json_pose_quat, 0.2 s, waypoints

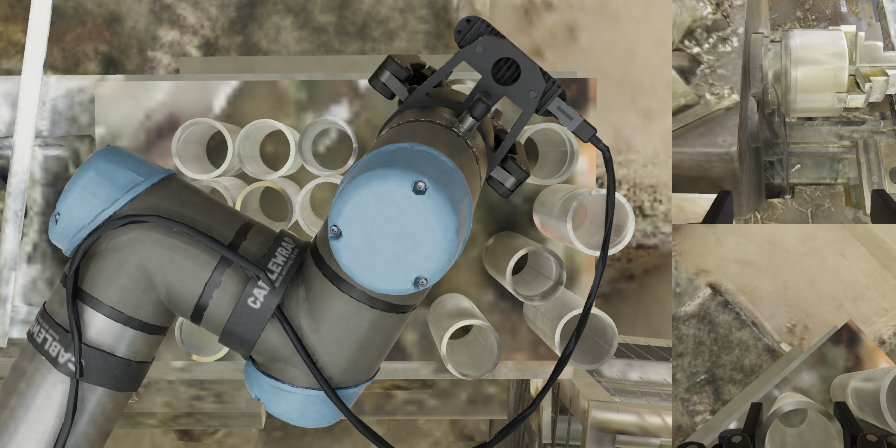R 745 -882 175, 27 -24 -93, -65 -76 0, 49. L 375 343 441, 48 -1 -88, -1 -100 0, 88. Camera 699 -793 1008, -7 2 -100, -1 -100 -2
{"right": {"position": [0.745, -0.882, 0.175], "rotation": [0.067, 0.921, -0.341, 0.174], "gripper": 0.049}, "left": {"position": [0.375, 0.343, 0.441], "rotation": [0.002, 0.969, -0.004, 0.249], "gripper": 0.088}}

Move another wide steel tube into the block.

{"right": {"position": [0.730, -0.853, 0.188], "rotation": [0.072, 0.913, -0.360, 0.177], "gripper": 0.034}}
